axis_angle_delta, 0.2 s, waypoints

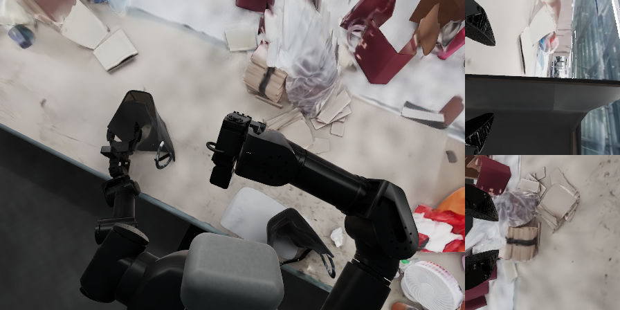R 471 108 465, 60 3 -80, -6 100 0, 42. L 415 683 76, 90 44 0, 44 -90 4, 92. Camera 159 17 1117, 29 13 -95, 43 -91 0

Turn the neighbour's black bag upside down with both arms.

right position: 0.0 0.0 0.0; rotation: -0.14 -0.78 -0.61 0.1; gripper: 4.1
left position: 0.8 0.2 -0.3; rotation: 0.31 0.12 -0.94 0.2
